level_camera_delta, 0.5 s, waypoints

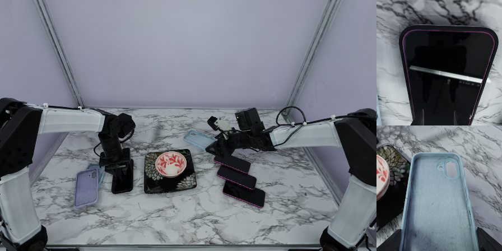R 107 549 548, -66 61 44, 56 1 83, 75. L -247 617 460, 2 100 -4, 97 -1 24, 31. Camera 652, 1 64 77, 100 -2 0

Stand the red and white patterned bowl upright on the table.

R500500500500500500480 L609417485521447469519
